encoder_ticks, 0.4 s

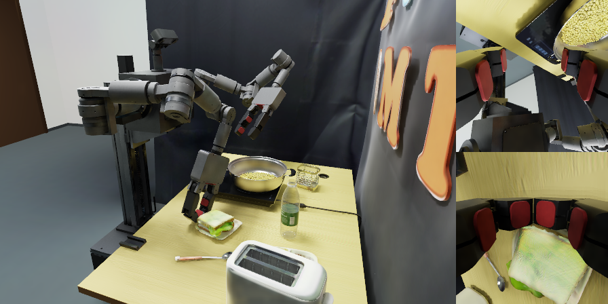R joints 1 99 143 73 109 -81 87, 293 -301 8, -20 -41 -89, 16 88 -44, 1. L joints -156 -71 117 -72 -94 122 -101, 345 229 231, -37 -57 -73, 74 -66 15, 106. Camera 750 -1147 652, -32 88 -34, 94 34 0
2054,3169,3676,2880,3287,1122,3036,1,274,1242,3381,1231,977,3438,897,106

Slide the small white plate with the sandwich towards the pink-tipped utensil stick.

2059,3169,3686,2866,3292,1104,3023,0,273,1244,3380,1235,979,3440,904,106
